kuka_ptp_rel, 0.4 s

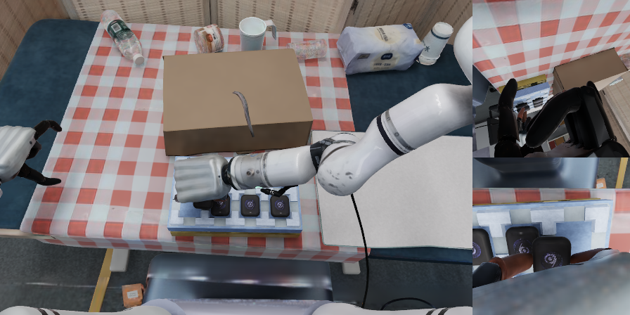R joints 84 -86 7 -100 -65 24 -61, 280 70 99, 0 0 -100, 6 100 0, 39, tips -5 90 127, -14 123 156, -17 76 90, -33 82 79, -47 83 64. L joints -12 -69 -2 -90 81 74 6, 353 380 132, 31 -66 -68, 94 9 34, 98, tips 32 70 140, 41 157 143, 33 86 79, 49 84 69, 60 88 52. Camera 13 15 723, 50 -2 -87, 0 -100 2

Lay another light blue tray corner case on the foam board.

R: PTP_REL {A1 -7.47, A2 7.40, A3 -2.26, A4 -5.77, A5 -3.91, A6 2.37, A7 0.98}
R: GRIP(19.1)
